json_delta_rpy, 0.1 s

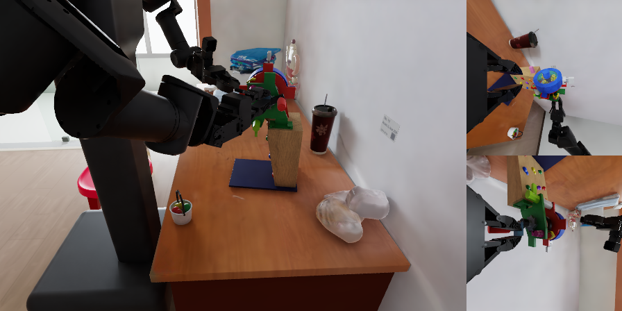R 415 -88 314, 66 75 2, -2 -1 100, 14. L 347 206 250, 59 -78 -21, -80 -60 0, 25. Camera 307 -780 552, 3 86 -51, 100 -4 -1

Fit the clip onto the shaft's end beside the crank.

{"right": {"position": {"x": 0.0, "y": 0.0, "z": -0.4}, "rotation": {"roll": -0.1, "pitch": 0.2, "yaw": 0.0}, "grip": 0.07}}
